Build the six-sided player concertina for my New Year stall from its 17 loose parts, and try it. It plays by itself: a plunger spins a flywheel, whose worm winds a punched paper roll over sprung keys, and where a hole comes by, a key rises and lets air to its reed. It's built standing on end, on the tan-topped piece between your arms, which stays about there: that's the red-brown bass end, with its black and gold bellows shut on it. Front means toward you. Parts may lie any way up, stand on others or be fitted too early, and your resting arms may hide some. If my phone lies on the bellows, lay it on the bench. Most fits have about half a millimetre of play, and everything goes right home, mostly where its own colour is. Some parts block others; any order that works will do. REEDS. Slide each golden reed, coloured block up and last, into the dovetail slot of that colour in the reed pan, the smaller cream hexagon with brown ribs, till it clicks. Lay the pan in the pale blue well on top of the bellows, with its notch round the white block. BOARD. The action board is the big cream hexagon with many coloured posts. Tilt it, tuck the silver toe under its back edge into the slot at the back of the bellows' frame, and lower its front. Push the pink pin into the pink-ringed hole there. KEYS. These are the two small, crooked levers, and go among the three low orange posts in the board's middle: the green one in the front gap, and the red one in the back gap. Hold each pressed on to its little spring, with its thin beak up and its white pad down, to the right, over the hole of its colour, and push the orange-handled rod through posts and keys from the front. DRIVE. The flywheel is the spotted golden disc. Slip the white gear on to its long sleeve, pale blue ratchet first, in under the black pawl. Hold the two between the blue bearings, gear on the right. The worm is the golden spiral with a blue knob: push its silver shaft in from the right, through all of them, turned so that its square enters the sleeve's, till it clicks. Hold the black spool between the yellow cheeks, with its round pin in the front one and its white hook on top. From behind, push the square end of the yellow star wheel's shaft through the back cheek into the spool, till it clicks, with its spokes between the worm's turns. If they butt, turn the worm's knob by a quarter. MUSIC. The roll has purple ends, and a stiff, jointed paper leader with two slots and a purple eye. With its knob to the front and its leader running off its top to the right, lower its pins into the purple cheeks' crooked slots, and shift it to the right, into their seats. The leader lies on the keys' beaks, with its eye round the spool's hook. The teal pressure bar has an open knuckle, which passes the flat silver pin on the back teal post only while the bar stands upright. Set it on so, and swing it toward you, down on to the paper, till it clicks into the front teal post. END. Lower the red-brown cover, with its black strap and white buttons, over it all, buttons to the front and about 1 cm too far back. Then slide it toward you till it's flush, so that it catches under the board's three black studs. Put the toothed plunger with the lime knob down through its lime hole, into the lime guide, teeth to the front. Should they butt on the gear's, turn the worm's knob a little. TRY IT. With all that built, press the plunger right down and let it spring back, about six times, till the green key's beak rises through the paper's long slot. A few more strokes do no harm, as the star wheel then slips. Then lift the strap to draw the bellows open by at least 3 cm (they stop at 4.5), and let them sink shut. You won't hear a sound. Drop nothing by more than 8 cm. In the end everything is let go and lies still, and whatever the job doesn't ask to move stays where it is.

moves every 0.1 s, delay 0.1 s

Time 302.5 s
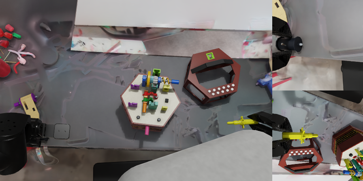C572 R594687290456576548482441578016e648570213 L407725278483598502498502400031e388603226

R498492501
hold
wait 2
R499500502501499500490e500502501
R497501508502497501490e502507505
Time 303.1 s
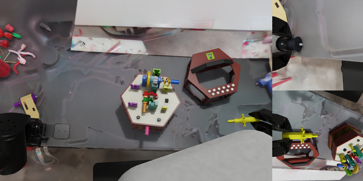C572 R592683290455575548481439577016e647568211 L407725278483598502498502400031e388603226

R493504516504494501490e504515512
R489506525505491501490e505523518
R484508532506488502490e504530524
R481509539508486502490e503534531
